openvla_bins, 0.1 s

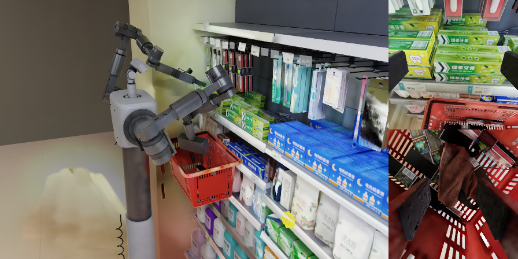R 20 177 1907, 19 77 61, 84 19 -51, 45. L 31 -268 1965, 82 25 51, 43 32 -85, 94. Camera 597, 0 -94 -34

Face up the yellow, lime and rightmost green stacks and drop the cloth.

128 111 120 128 127 128 169 128 128 128 128 128 128 255
